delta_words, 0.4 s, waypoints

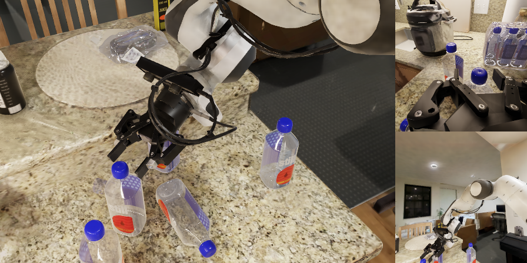R -131 561 527, -57 32 -76, -79 3 61, 65. Camera 741, 0 67 74, 100 0 0

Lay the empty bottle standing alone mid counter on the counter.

R left 13 down 13 near 5 cw 2 tipleft 2 close 11
